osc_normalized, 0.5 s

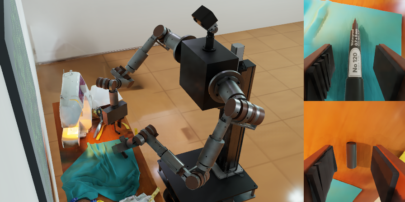R 556 -137 42, -1 2 -100, -92 -38 0, 34. L 582 48 47, 12 -70 -71, -98 -17 0, 37. Base. Camera 934 1397 1297, -30 -77 -56, -93 36 0

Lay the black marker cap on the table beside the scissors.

[0.003, -0.011, 0.156, -0.004, -0.001, -0.004, 0.04, -0.012, 0.043, 0.149, 0.000, 0.000, 0.000, -0.03, 0.000, 0.000, 0.000]
